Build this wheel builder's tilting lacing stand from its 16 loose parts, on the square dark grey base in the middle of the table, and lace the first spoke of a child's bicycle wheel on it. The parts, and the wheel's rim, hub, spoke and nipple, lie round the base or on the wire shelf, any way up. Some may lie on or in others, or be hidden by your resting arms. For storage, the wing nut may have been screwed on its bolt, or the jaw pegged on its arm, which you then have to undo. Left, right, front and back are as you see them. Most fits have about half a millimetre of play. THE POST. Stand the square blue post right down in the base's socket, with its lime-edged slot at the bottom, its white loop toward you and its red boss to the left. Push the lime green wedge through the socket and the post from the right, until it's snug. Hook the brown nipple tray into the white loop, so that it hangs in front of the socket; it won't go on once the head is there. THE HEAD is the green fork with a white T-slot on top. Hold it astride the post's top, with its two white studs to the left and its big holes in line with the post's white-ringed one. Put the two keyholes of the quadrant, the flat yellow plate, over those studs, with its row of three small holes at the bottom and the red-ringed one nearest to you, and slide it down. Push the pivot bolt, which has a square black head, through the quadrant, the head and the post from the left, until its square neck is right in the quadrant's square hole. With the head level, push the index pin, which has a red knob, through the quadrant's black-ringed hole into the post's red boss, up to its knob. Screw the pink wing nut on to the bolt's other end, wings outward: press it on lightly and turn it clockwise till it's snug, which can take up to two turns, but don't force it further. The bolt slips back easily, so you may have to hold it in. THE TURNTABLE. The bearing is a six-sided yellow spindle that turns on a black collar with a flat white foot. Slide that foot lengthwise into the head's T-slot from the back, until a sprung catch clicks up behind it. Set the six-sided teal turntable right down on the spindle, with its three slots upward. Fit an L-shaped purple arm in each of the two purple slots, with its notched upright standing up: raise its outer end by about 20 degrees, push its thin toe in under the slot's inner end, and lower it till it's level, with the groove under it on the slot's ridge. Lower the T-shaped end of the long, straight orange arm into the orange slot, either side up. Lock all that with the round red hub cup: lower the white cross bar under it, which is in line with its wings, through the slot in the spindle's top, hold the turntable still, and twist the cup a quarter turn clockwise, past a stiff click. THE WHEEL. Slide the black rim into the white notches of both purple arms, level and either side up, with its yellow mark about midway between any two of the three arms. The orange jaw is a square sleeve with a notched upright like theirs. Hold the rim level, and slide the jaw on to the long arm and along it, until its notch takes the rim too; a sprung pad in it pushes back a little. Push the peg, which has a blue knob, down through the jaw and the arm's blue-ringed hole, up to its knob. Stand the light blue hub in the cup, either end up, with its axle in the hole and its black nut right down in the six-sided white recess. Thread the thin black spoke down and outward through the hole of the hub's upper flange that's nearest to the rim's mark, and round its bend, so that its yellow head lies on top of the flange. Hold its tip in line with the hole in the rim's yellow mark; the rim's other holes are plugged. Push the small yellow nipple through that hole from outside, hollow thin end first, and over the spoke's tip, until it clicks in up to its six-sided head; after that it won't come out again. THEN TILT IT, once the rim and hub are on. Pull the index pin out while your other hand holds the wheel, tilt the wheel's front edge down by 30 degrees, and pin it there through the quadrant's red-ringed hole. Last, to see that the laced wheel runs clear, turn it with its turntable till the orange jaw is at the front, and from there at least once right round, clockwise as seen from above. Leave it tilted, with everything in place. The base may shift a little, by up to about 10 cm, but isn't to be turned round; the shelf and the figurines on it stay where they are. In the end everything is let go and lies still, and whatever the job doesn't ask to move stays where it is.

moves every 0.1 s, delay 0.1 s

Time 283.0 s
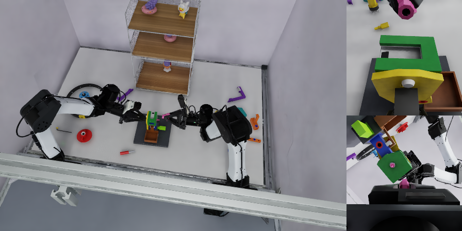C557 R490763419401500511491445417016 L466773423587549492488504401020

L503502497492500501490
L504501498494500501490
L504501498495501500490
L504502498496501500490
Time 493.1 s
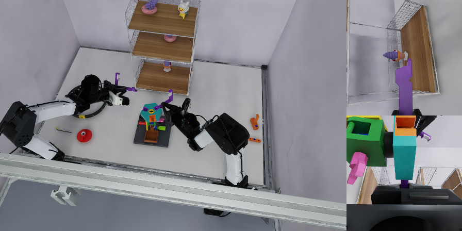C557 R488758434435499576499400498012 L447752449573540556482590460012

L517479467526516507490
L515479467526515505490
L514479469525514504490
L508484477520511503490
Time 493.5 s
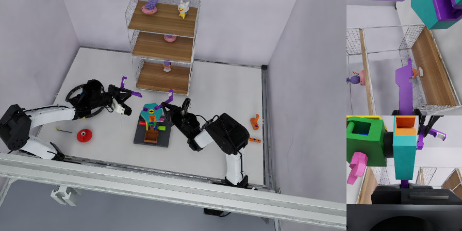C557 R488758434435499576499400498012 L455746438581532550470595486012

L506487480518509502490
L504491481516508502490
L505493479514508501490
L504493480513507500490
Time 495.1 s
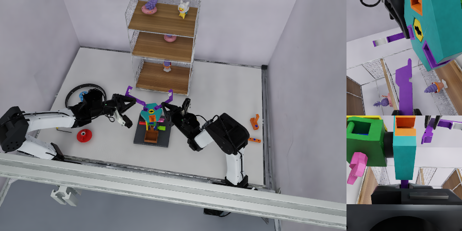C557 R488758434435499576499400498012 L459746429586525544467594511012

L498499498
L499496499
L499495499
L499496499
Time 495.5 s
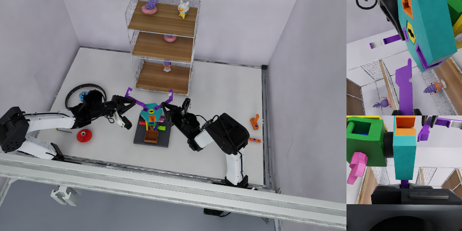C557 R488758434435499576499400498012 L459747428586525544466593512012

hold
hold
L500502500
L500502500
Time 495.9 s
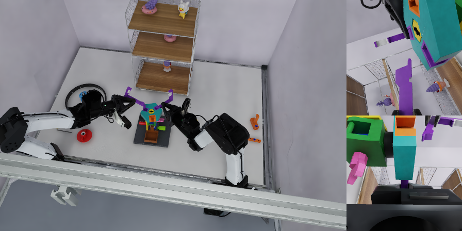C557 R488758434435499576499400498012 L459746428587524544468594513012

L500502500
L500502500
L500502500
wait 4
L500502500
hold
hold
hold
L500504500
L501506499
L500509498
L500511498499501500490
L501509499
L502504500
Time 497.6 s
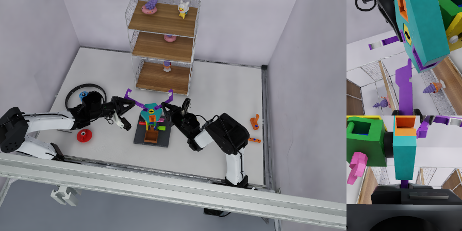C557 R488758434435499576499400498012 L458749427586526543466593512012

L502499501
L502496501
L502497501
L502497501
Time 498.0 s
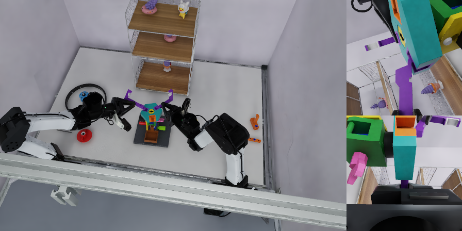C557 R488758434435499576499400498012 L458750427586526543466593512012

L502498501
hold
hold
hold
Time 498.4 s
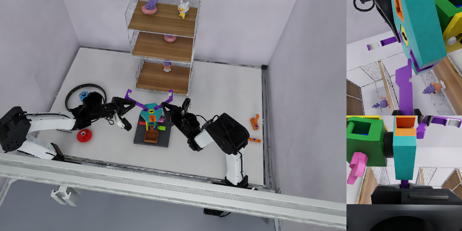C557 R488758434435499576499400498012 L459749427587525544467594513012

hold
hold
hold
L500500499
L500501499
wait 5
L501501500
L501502500
L501503500
L501504500
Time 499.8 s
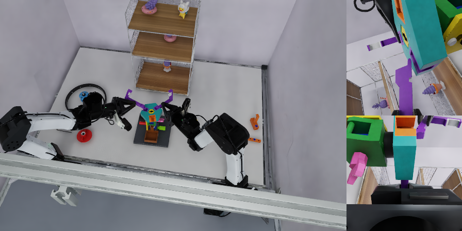C557 R488758434435499576499400498012 L459749427587525543467594512012

L501503499
L501504499
L501506500
L501508500
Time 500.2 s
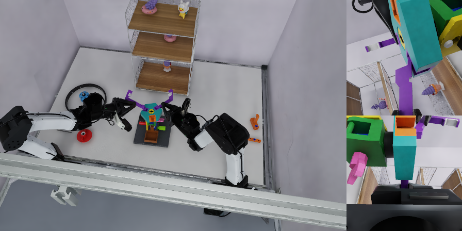C557 R488758434435499576499400498012 L459750427587524543467594513012

L501511500
L500511500
L500508500
hold
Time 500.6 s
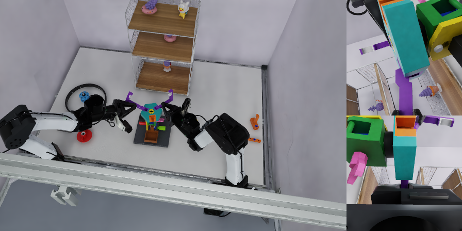C557 R488758434436499576499400498012 L459754427587525543467594512012

L500498501
L500498501
hold
hold
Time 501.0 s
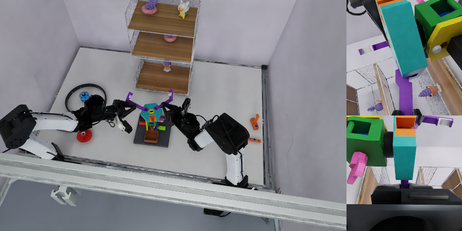C557 R488758434435499576499400498012 L459754427587525543467594512012

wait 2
L500504500500499501490
L500508499499498502490
L500512499498498502490
L500514498497498503490
L503511496497501501490
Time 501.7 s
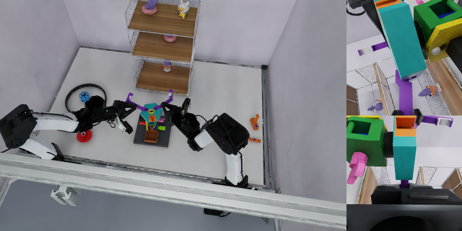C557 R488758434435499576499400498012 L460754426587524543467594512012

L505510493497502501490
L508509491497504500490
L509509489497504501490
L507507490497504500490
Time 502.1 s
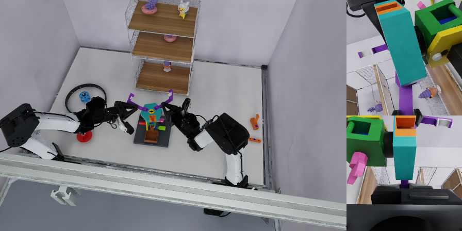C557 R488758434435499576499400498012 L461755426587524543468594512012

L505504491497504500490
L505502491497504496490
L506500491496505493490
L505500491496505490490
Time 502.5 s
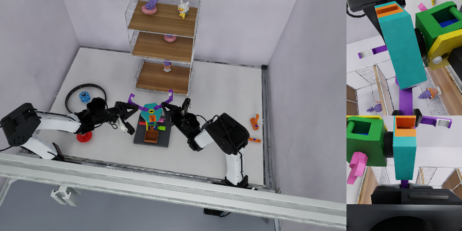C557 R488758434435499576499400498012 L461755426587523544470595511012

L505500491496506490490
L505500491496506490490
L505500491495507490490
L505500491495507490490
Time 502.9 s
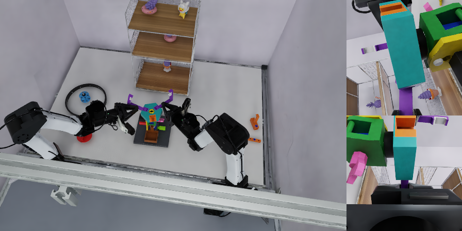C557 R488758434436499577499400498012 L461756426588516544478597509012

L505500491495507490490
L505500491496507491490
L505501492496507491490
L504503492496507492490
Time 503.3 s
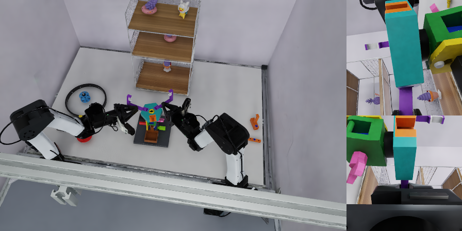C557 R488758434436499577499400498012 L461757426589510544487599506012

L504504492496506492490
L503506493495506493490
L503508493495506494490
L503510494495506496490
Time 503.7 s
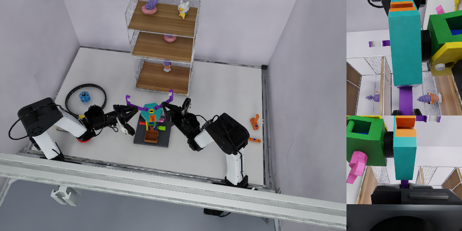C557 R488758434436499577499400498012 L461758426590503544495600503012

L503512494495505497490
L503514494495505499490
L503513494496505501490
L503512494496505502490
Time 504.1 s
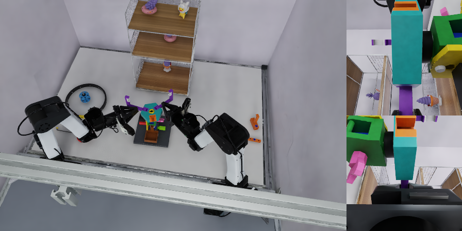C557 R488757434436499577498400497012 L460758426590498543501600502012

L503512494496505503490
L503512494496505503490
L503512494496505503490
L503512494496505503490
